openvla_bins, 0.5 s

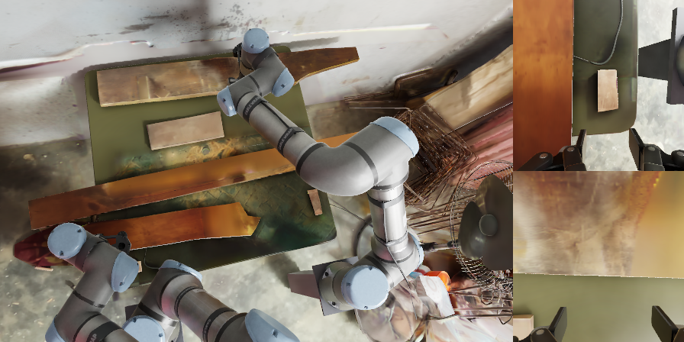R -34 -285 1313, -10 27 96, 97 -18 16, 88. L -432 273 1059, -8 41 91, 22 90 -38, 48. Camera 1239, 10 -27 -96

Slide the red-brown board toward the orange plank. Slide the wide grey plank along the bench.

128 128 128 128 128 128 255 128 128 128 128 128 128 139
